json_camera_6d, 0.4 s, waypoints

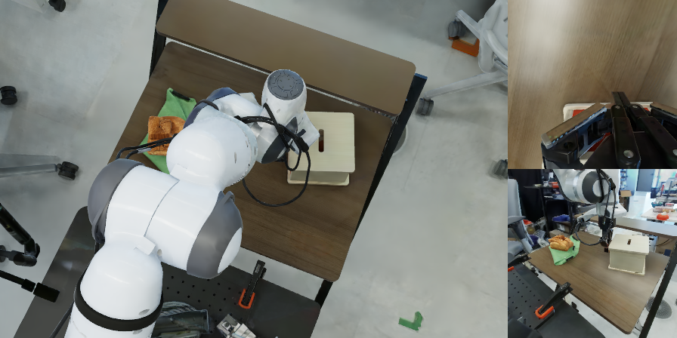R 58 -54 1442, -1 31 95, 5 -95 31, 4. Camera 1412, 0 -31 -95
{"arm": {"position": [0.058, -0.054, 1.442], "rotation": [-0.999, -0.047, 0.004, 0.047, -0.950, 0.309], "gripper": 0.004}}

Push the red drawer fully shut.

{"arm": {"position": [0.035, -0.075, 1.378], "rotation": [-0.999, -0.046, 0.003, 0.045, -0.950, 0.308], "gripper": 0.062}}
